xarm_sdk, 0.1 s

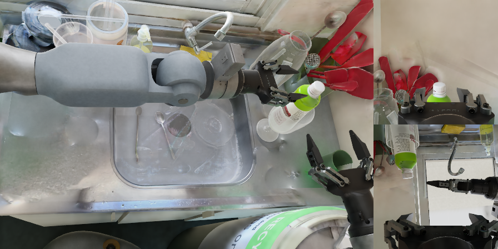R 441 -300 483, 89 44 -10, -43 90 7, 103. L 573 -261 414, 41 -90 -15, -90 -43 8, 60. Camera 137 48 988, 39 -14 -91, 25 -93 25
right.set_servo_cartesian([441.2, -299.6, 482.9, 144.7, 83.1, 170.6])
right.set_gripper_position(850)
left.set_servo_cartesian([572.8, -260.8, 413.5, 152.2, -80.0, -37.2])
left.set_gripper_position(497)

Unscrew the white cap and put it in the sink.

right.set_servo_cartesian([441.3, -299.5, 482.6, 147.1, 83.1, 173.1])
left.set_servo_cartesian([577.8, -270.9, 408.7, 151.4, -80.7, -37.3])
left.set_gripper_position(495)
